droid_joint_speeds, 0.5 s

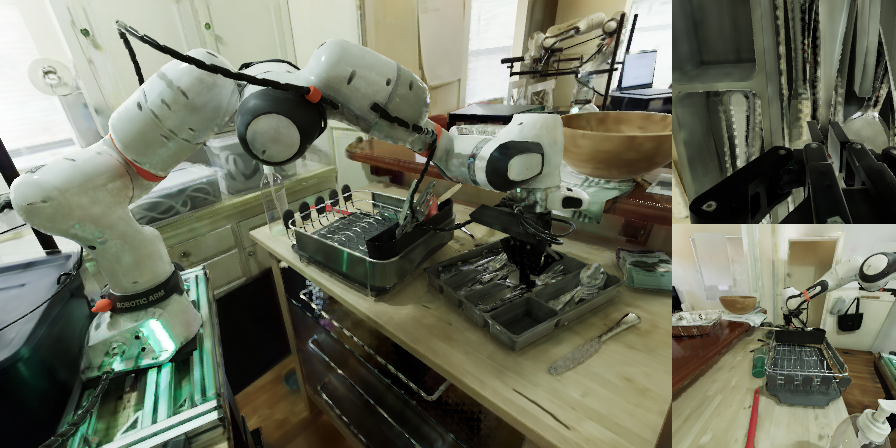R joints -28 61 18 -64 -26 123 -3, 733 -242 37, -1 -11 -99, 2 99 -11, 9. Camera 178 -643 496, 30 85 -43, 92 -38 -11

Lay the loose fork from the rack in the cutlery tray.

[0.00, -0.01, -0.01, -0.01, 0.00, 0.00, 0.01, 0.75]
